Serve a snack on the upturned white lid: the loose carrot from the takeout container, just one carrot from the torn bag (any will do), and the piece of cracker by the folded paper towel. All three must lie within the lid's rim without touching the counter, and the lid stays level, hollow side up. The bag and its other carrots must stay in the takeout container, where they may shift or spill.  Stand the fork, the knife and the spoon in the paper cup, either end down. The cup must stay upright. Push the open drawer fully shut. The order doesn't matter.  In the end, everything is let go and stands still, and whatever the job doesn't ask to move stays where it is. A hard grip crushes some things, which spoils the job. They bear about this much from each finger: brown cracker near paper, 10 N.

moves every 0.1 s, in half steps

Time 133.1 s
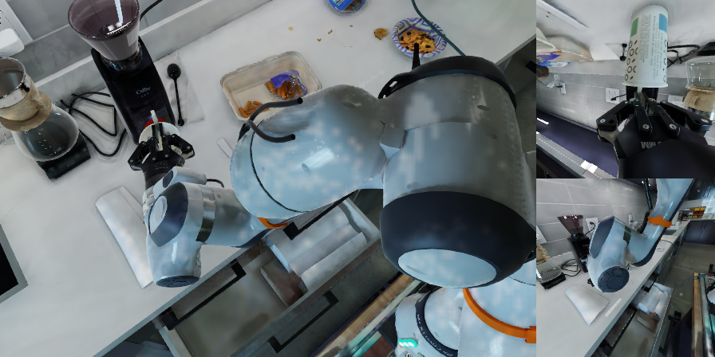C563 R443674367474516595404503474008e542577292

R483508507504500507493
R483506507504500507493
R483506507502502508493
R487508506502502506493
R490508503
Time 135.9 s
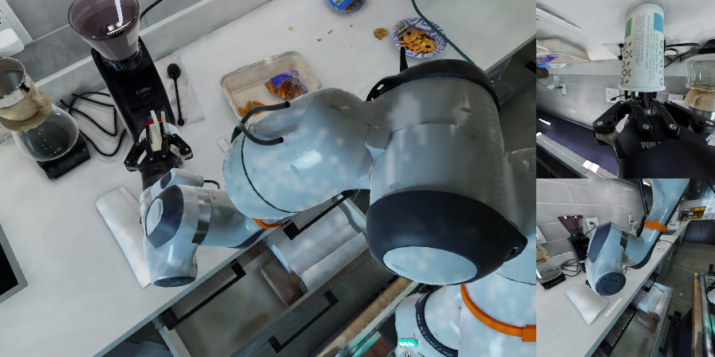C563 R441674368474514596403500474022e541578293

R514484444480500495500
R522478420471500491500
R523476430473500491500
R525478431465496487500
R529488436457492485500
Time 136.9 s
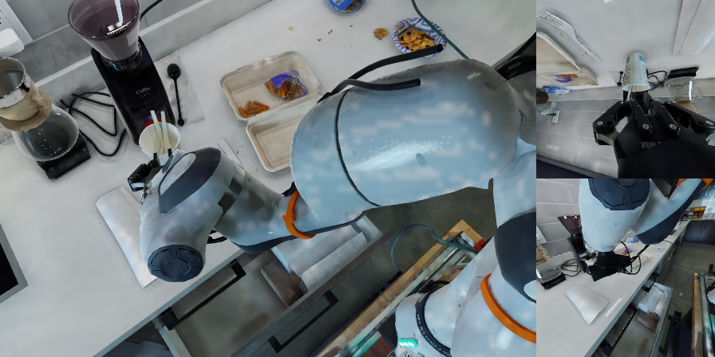C563 R450673350473560576406500466022e561566286

R562536537445486480500
R559538544445486480500
R556536545447484481500
R553534544449484480500
R551534544449484480500
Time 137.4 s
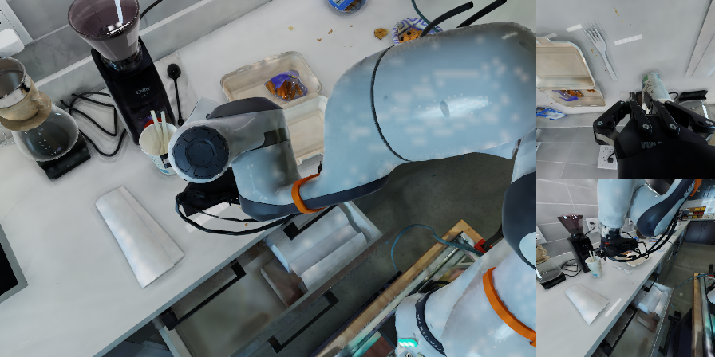C563 R463681358480585549409502459022e566565289

R549532543451482480500
R545534546451482480500
R543536544453484479500
R530534542458486482500
R514530536465486485500
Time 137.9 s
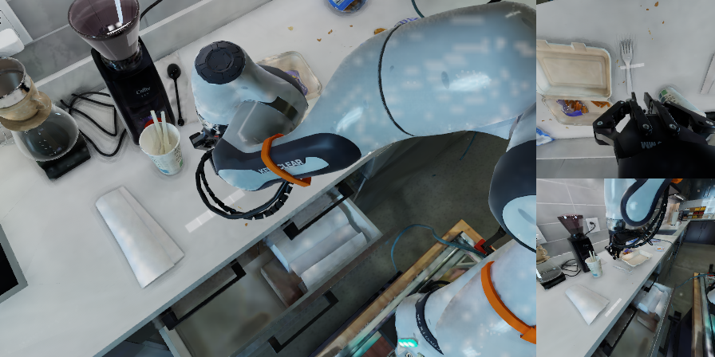C563 R477687366491597521412502452022e566565293

R495520526475490490500
R489518522478492494500
R489514520480494495500
R491512519480494495500
R491510521482496494500
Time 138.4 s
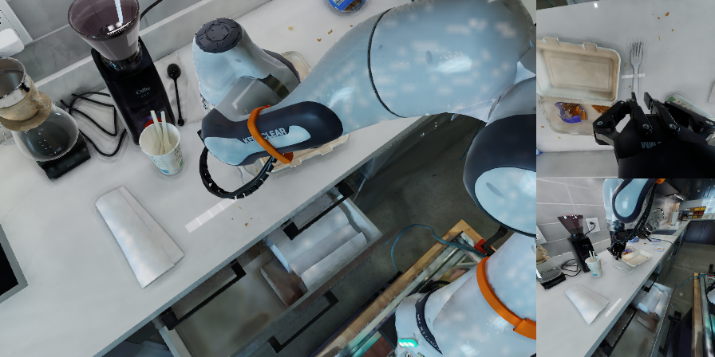C563 R481690368497599510415503448022e564568298

R489508522482496496500
R487508520484496496500
R487510520485496498500
R486508518485498498500
R483506515487498499500
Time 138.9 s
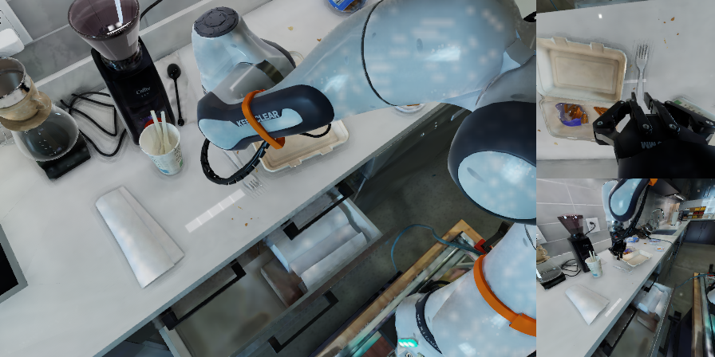C563 R483692370501600504416503446022e563569301

R479504514490500503500
R476502511493500504500
R477500508493500504500
R477500508493500504500
R477498508493500504500
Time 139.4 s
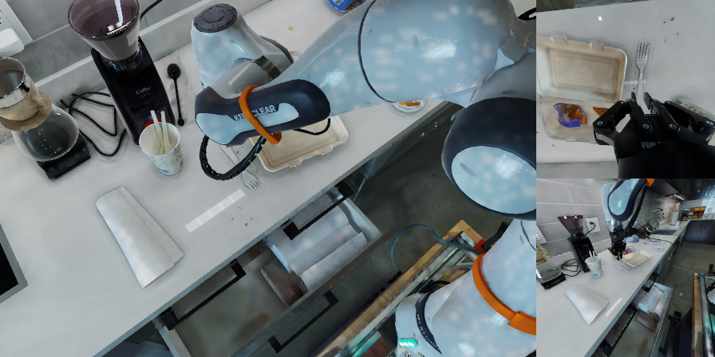C563 R482692371501600502416502446022e562570302

R481500507
R487502506
R493502504
hold
hold
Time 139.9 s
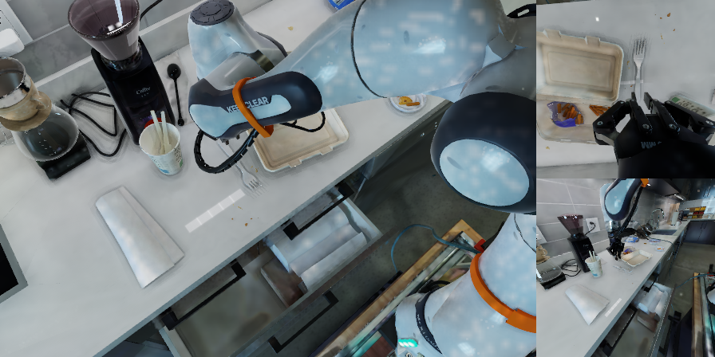C563 R480692372500600499416500446022e561571304

R504498499
R504498499
R504498499
R504498499
R503498497
R503498497
R503498497
R503498497
R501524496502500499506
R498546494502498499506
R497556495502498499505
R491564498
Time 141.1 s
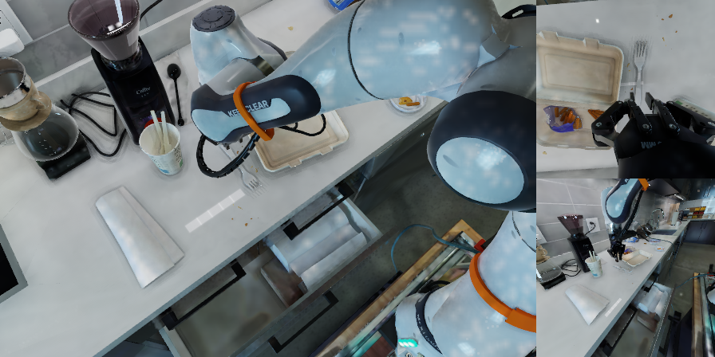C563 R481696371501600498416499445028e560572305

R486562502
R486556502
R486546504506496500500
R487538506506496500500
R489534507506498500500
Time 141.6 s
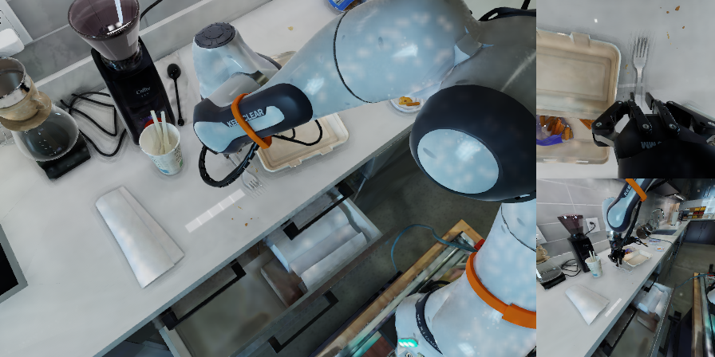C563 R480704370500600497417498445028e558574308

R490528509506498500500
R492528508508498500500
R492526508508498500500
R494526508508498500500
R494524508506500498500
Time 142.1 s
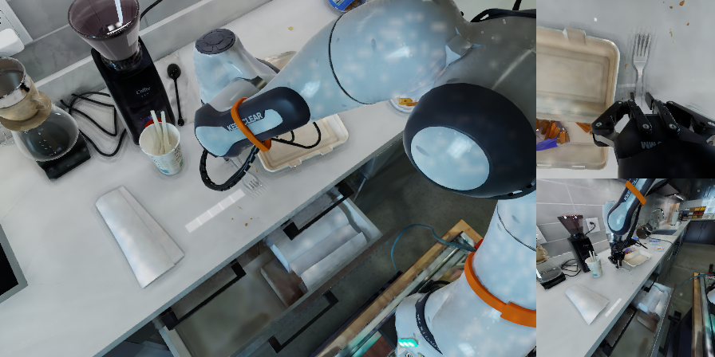C563 R479707370500600497417498444028e557575310

R494520510506500498500
R494516510506500498500
R492514510508500500500
R493512512508500500500
R493512512508500500500
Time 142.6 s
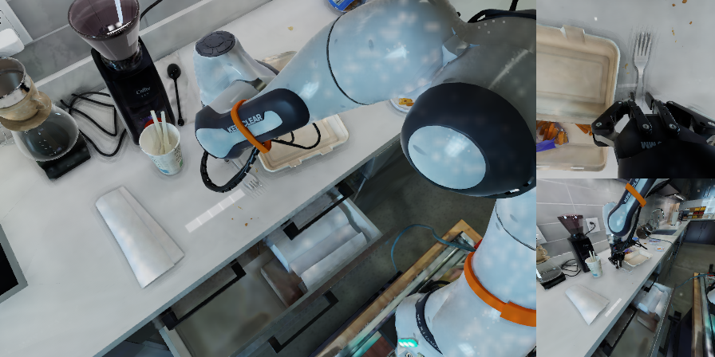C563 R479708370500600498417499444028e556576310

R496512507
R497508505
R499504502
hold
hold
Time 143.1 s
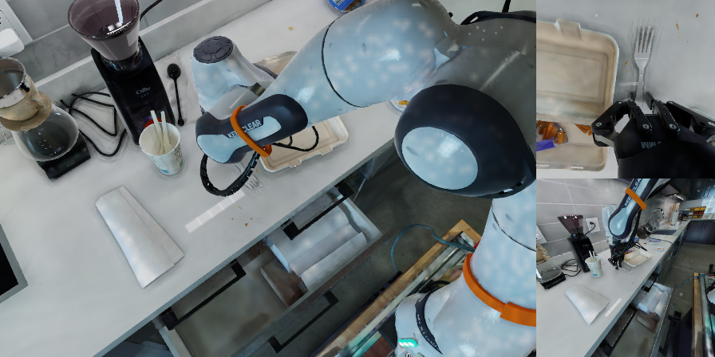C563 R479709371500600500417500444028e555577310

hold
hold
R500498500500500500472
R500498500500500500472
R500498500500500500475
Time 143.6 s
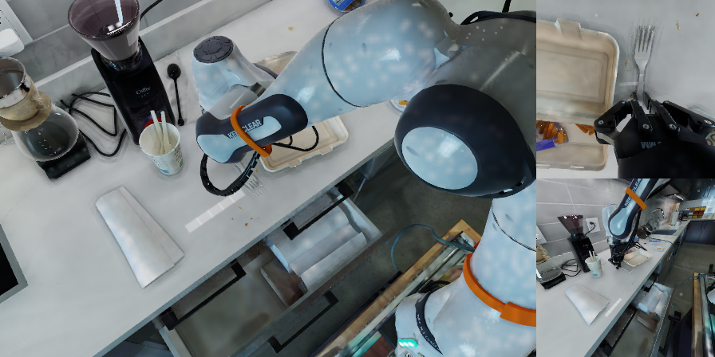C563 R479709371500600500417500444015e555576310

R500498500500500500483
R500498500500500500487
R500498500500500500487
R500498500500500500487
R502498499
R500498500
R500498500
R502498499
R502498499
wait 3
R517454502507500504490
R535412505513502509490
R536384505526506518490
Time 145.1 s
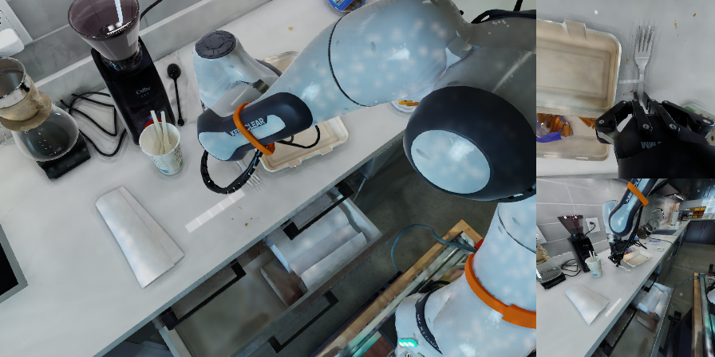C563 R479706372499600503417500444014e557575309

R537374498535508524490
R532380489542510526490
R529392484544512525490
R524400481544514525490
R518404481544514525490
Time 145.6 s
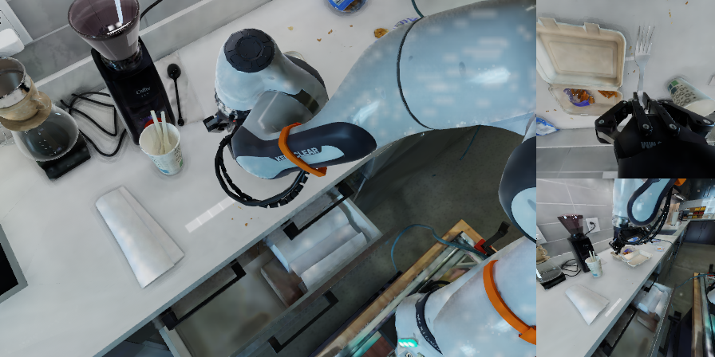C563 R481681375483593532413501451014e570564291

R499408480544514525490
R482410480544514525490
R454420477542514524490
R457446480530512519490
R435450480530512519490
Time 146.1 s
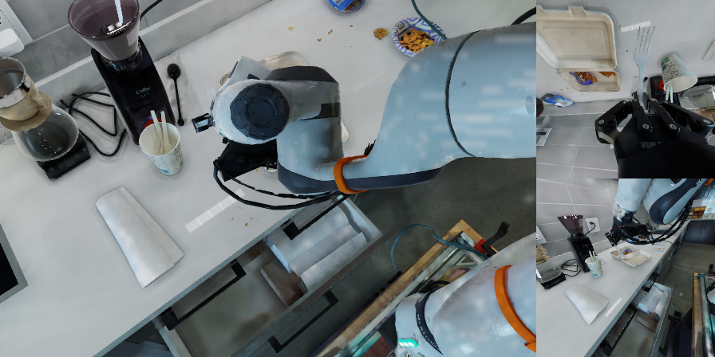C563 R476666370474577558409500458014e576561281

R424454487531512515490
R413450492533514514490
R407452494533514514490
R401456493530514513490
R398462490530514513490
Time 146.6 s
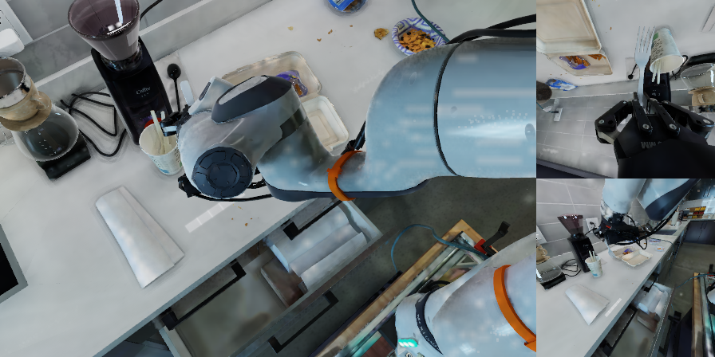C563 R463656367473560575406500466014e573562280

R396466489530512511490
R397470493532510512490
R406476496530510511490
R418484501527508509490
R437494504518506506490
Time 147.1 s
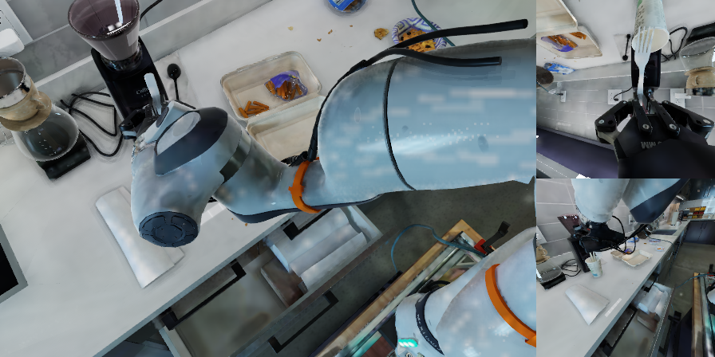C563 R448647365474541588404500472014e566564284

R446494515525504508490
R450490524534504510490
R459494524534504510490
R466504520527502507490
R471508516522502506490
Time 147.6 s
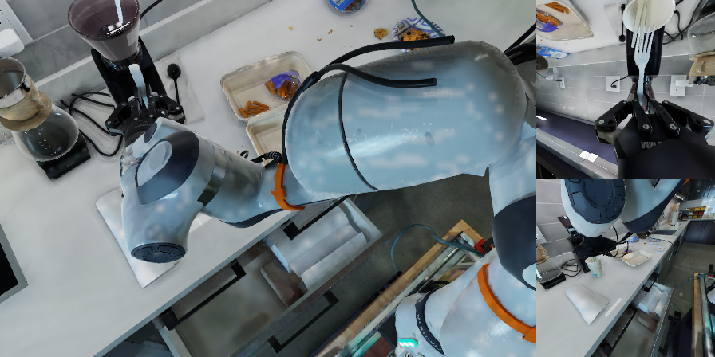C563 R443643368474520594404499473014e560567288

R476506517522502504490
R479506516518502504490
R482512511511502501490
R485514506
R486516504
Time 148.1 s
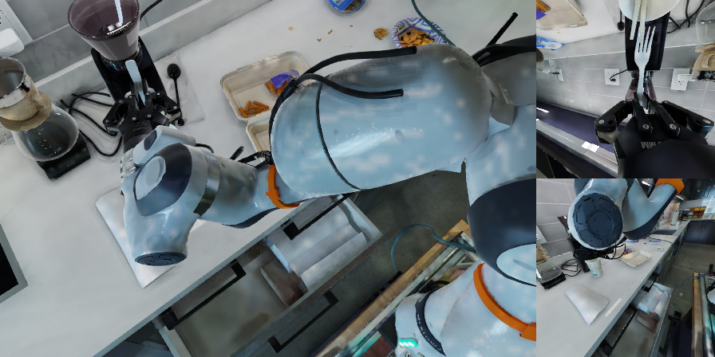C563 R442642370474510596404499474014e557568290

R488514503
R490514503
R490516503
R490516503
R492512502
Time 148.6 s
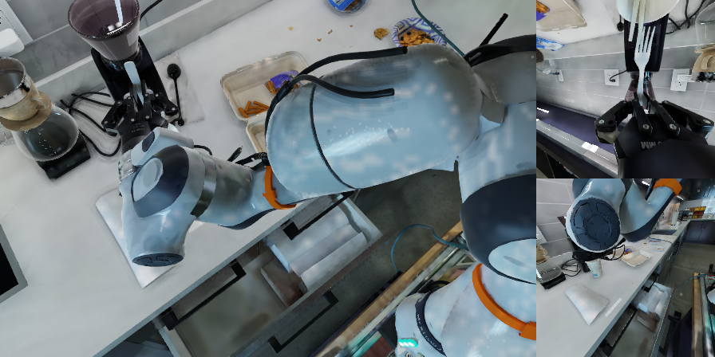C563 R441643370474510596403499474014e555569291

R495506503
hold
hold
R502496499
R504496499
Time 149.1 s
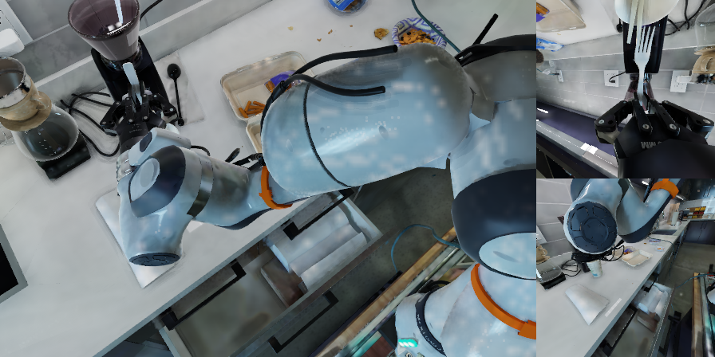C563 R440644371475510596403499474014e554570292

R504498499
R504498499
R504498499
R504498499
R504498499
R504498499
R507526494504500501490
R510556489509500502490
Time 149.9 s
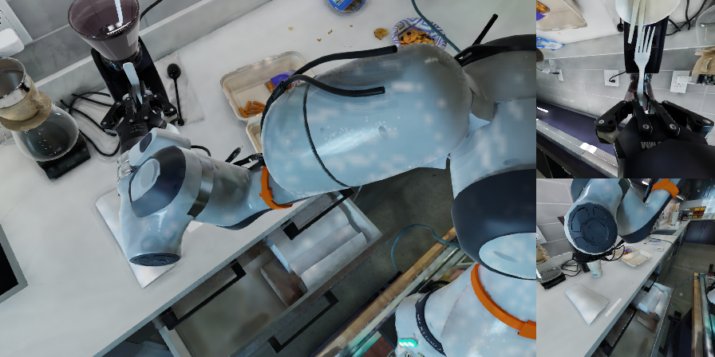C563 R440645371475510596403501475014e554570292

R507562488511500503490
R503582489507498504490
R498584494503498505490
R498580499502500506490
R496558501500500506490
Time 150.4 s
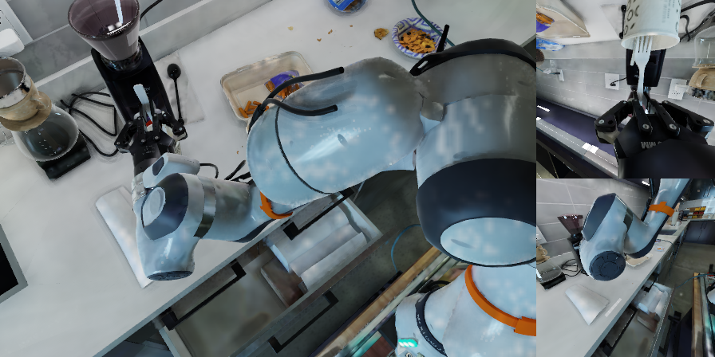C563 R442657369474506597403503474014e548574296

R496548499500500506490
R494540500500500506490
R494538500500500506490
R494536500500500506490
R492534500500500506490
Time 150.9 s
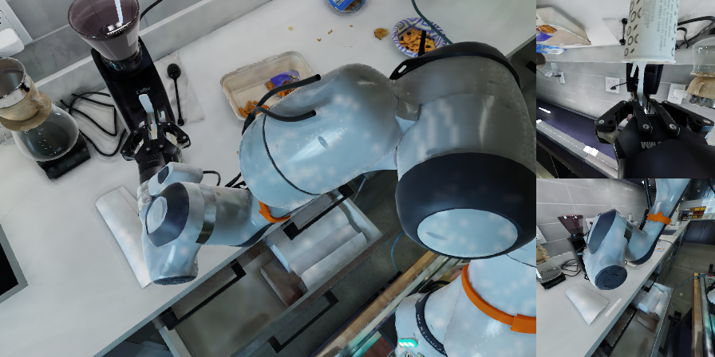C563 R442663369475505597403503474014e545576298

R492532500500500506490
R492530500498500507490
R490530503498500507490
R490526503500500506490
R490520503500500506490
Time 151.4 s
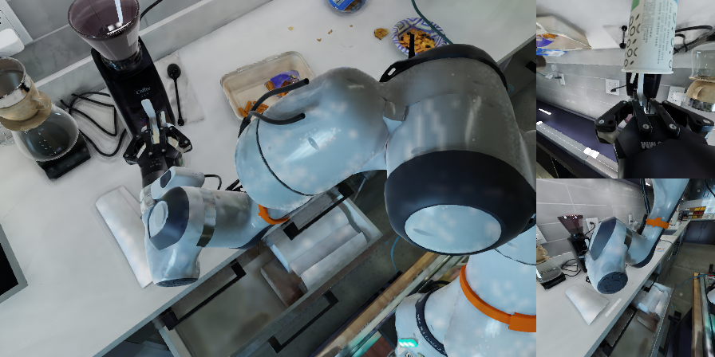C563 R442667369474506597403503474014e544578299

R490516503500500506490
R492514500500500506490
R492510500500500506490
R492510500498500507490
R492510502
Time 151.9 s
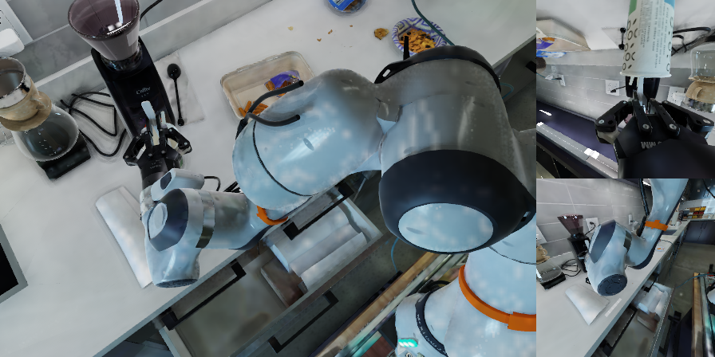C563 R441668369474505596403501474014e543579299

R494506502
R499504502
hold
hold
hold
hold
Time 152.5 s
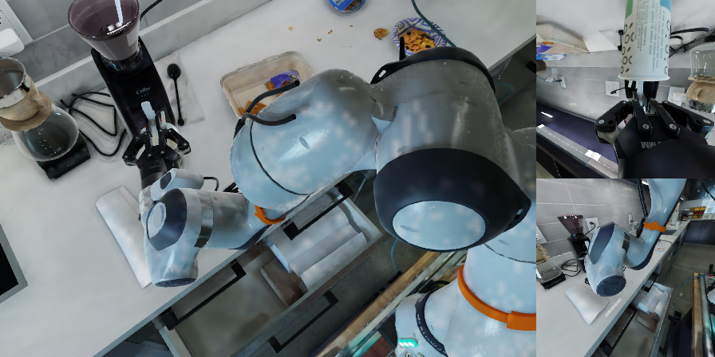C563 R441669369474506597403500474014e542580300

R501498498502500499515
R501498498502500499515
R499498498500500500515
R502500499500500500508
hold
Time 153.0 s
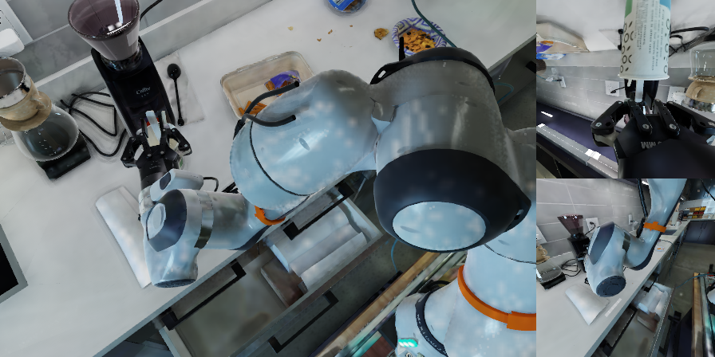C563 R441669369474505597403500474028e542579299

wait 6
R509492471491500496500
R516484444480500495500
R525476417471500491500
R525472425475500490500
R551474435474494482500
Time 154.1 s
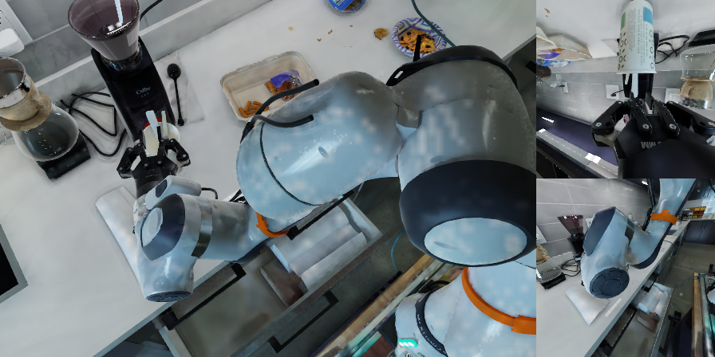C563 R441667360474516595403498474028e547575295

R575488447473490476500
R586498458472490474500
R598496457474490472500
R603494452473488468500
R597494451475488469500
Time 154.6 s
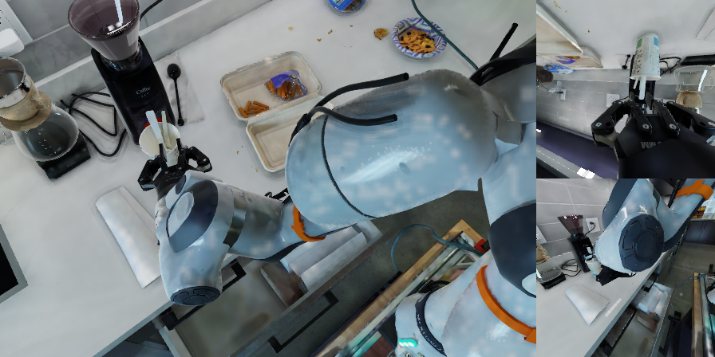C563 R454669353472535589406507468028e560566286

R600492448475488469500
R602492448475490469500
R599492451477490469500
R599492451477490469500
R599494451477490469500
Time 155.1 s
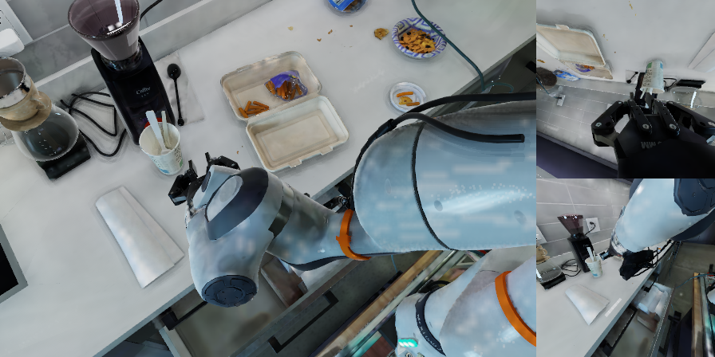C563 R469670344476553581410519461028e574562273

R595494452480492470500
R594498450480494470500
R593502444480494470500
R591504438478494471500
R588508435478496471500
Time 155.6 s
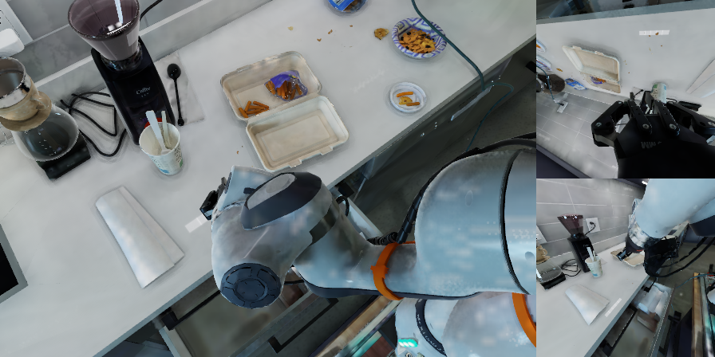C563 R486672336487568572415530457028e587561263

R586512435480498472500
R586514435480500472500
R566508453486500477500
R564512452486502477500
R565518449484504477500
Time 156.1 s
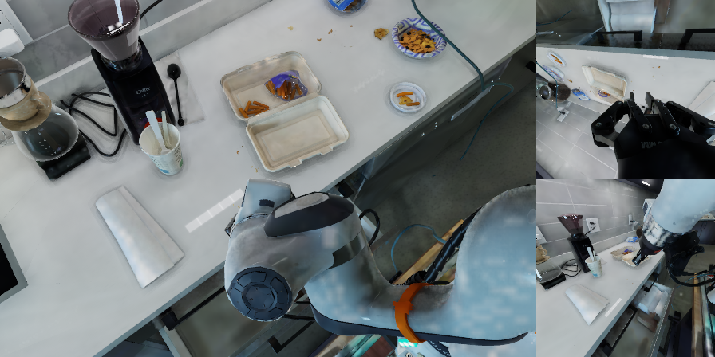C563 R499676326499576565419537455028e596562259

R571524442481506474500
R557518451484504479500
R557518450484506479500
R560522447484508479500
R568526438481510476500
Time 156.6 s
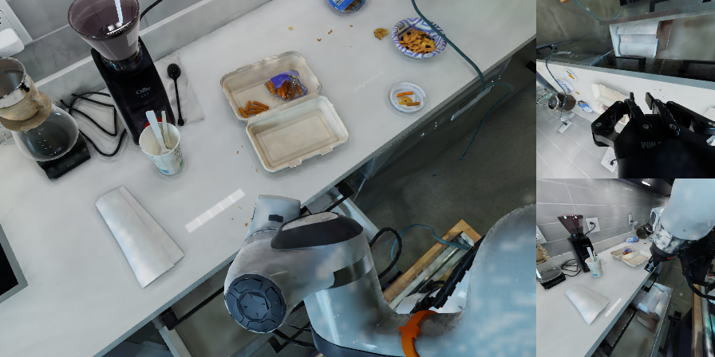C563 R510682317514581557421544456028e599562259

R552520449485506481500
R552522447482506480500
R557526443482508480500
R564532437479510477500
R550526447483508482500
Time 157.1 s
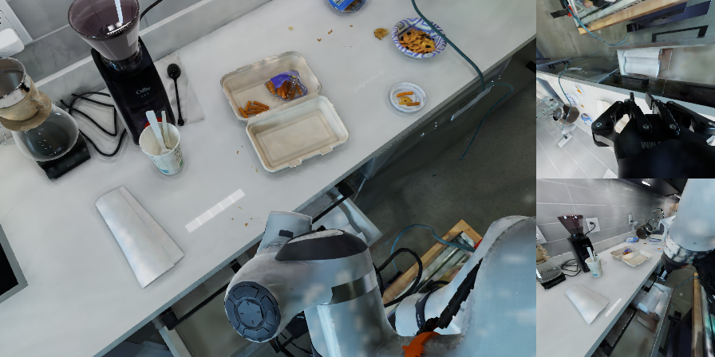C563 R522687308527583548424549458028e599562260

R546534446480506480500
R547544444478506479500
R552554438475506478500
R540544450480504480500
R537552453479502483500
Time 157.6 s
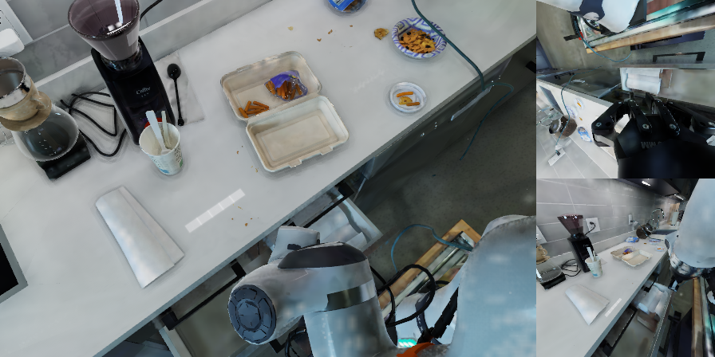C563 R530695300537584539427553456028e596561262

R533560452476500481500
R536572449473498483500
R524562456476498486500
R516572460474496488500
R511580462472494489500
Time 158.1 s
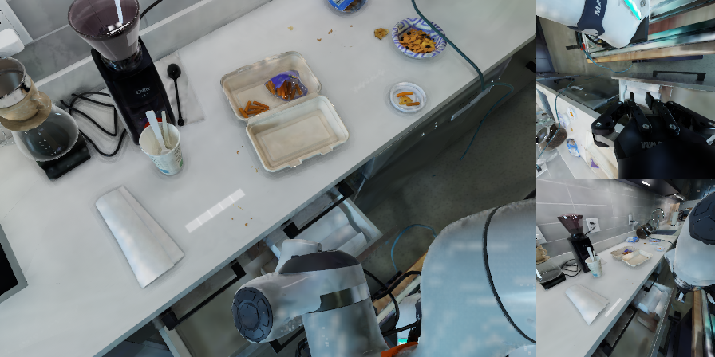C563 R537705295546583531433556450028e587561266

R511592462470492487500
R509576471475494490500
R506582476475492490500
R504586482474490488500
R502596483474488488500
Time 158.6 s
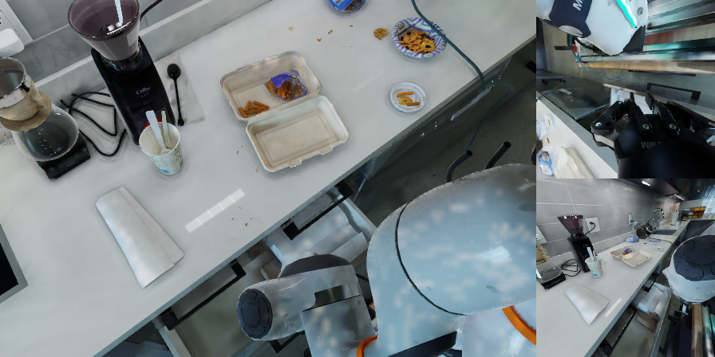C563 R541719289550583523440553440028e571562273

R496580486478490489500
R493586488481492491500
R487592489483494492500
R487602491484494494500
R487586491488498495500
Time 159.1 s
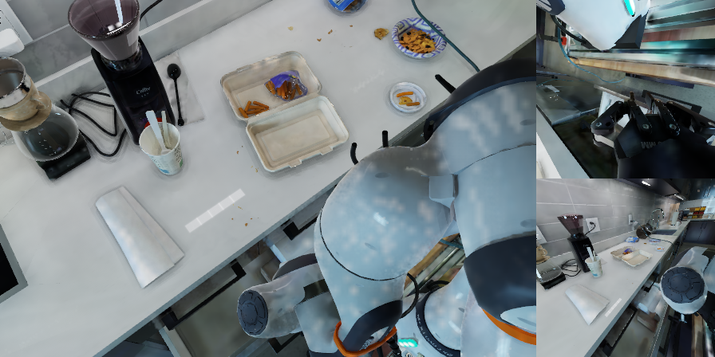C563 R544734287555582518448550431028e551570284

R487592491491500496500
R483596492494502500500
R482606494
R482588494
R483592492
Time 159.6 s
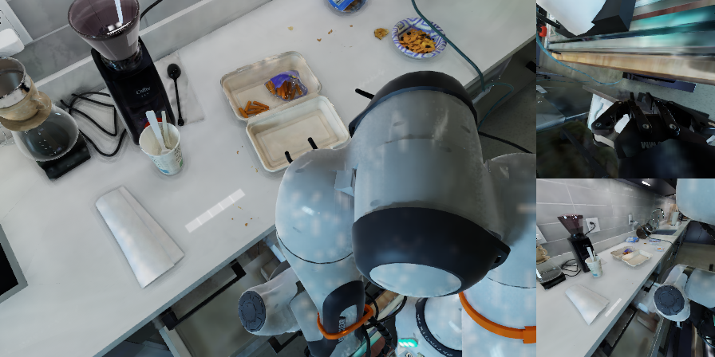C563 R544748287556581515449548429028e536581291

R481596493
R480582493
R480582495
R477580500
R471560508
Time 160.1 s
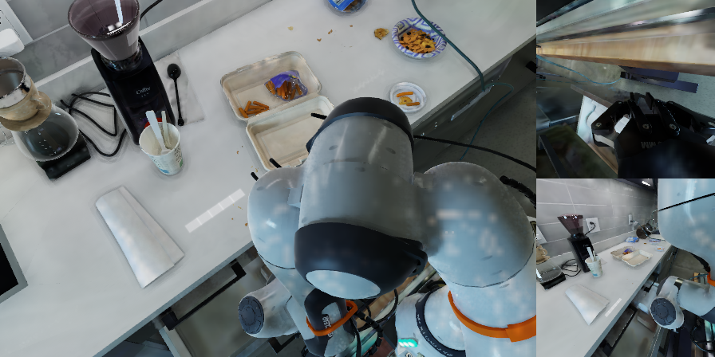C563 R544762287557581515449549429028e525594293

R466542513
R462526514
R463514516
R463508516
R467506517
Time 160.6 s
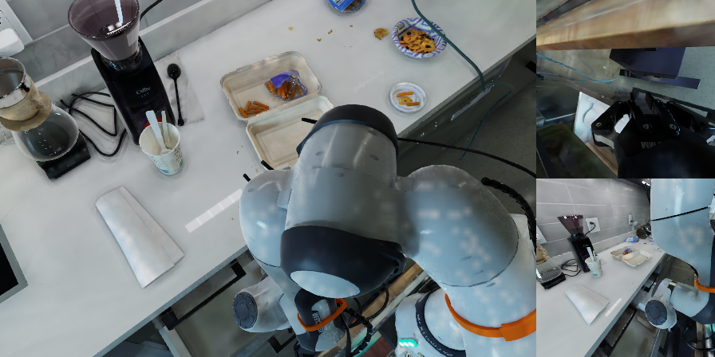C563 R540766290556582515447549430028e522598294

R463504524503498503500
R461504533508496506500
R452504544516496514500
R437504560525496522500
R422504573534498532500
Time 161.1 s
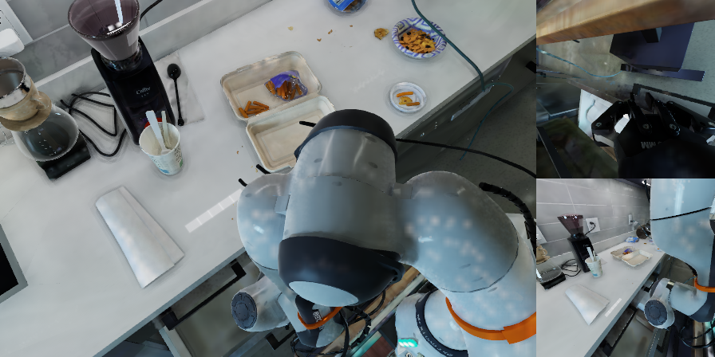C563 R537766295552583522445552434028e521598290

R410502580538498540500
R404498584541500543500
R404496582541500543500
R405496579542500541500e481522391
R406500575544500540500e480534385
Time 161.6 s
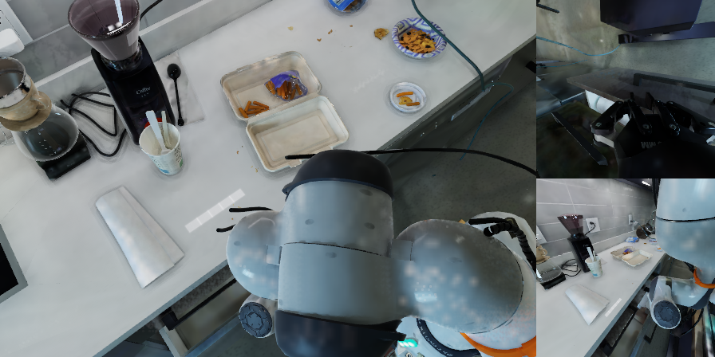C563 R526766310533584543433553448028e519599276

R410504572545498536500
R410508568546498533500
R429510550533500524500
R436510546530500521500
R444510544530500519500
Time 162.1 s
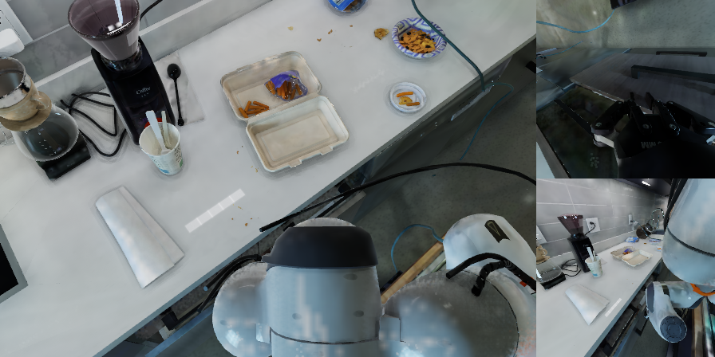C563 R515765319520576562424552461028e516605260

R451508542527500517500
R456506537524498514500
R459506532517498510500
R462506527512496507500
R465506524508498506500
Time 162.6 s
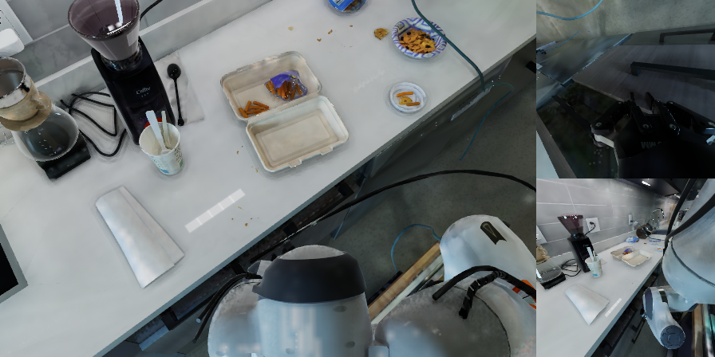C563 R511766324516569571421551468028e515610255

R466504521505498505500
R466504521
R468504521
R470504518
R475506513
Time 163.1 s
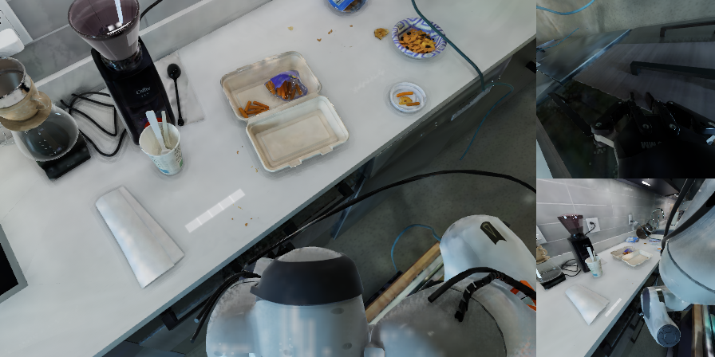C563 R508766327515568572420551469028e515612255

R478506510
R481506507
R483506505
R483506505
R485506504
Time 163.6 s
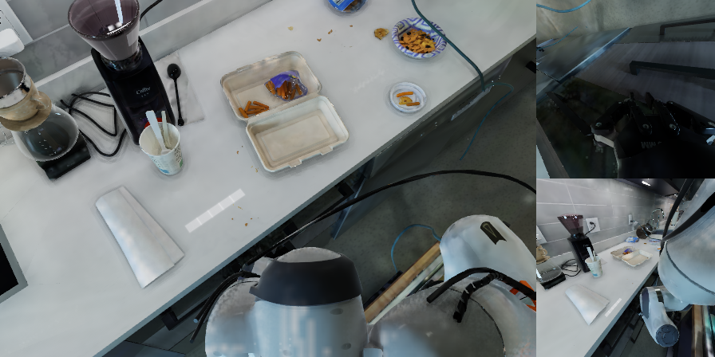C563 R507766328514567572420551469028e514612255

R486506504
R488504503
R488504503
R488504503
R488504503
R488504503
R488504503
R488504503
R488504503
R488504503
R488504503
R512482476490498494540
R536460449484498488540
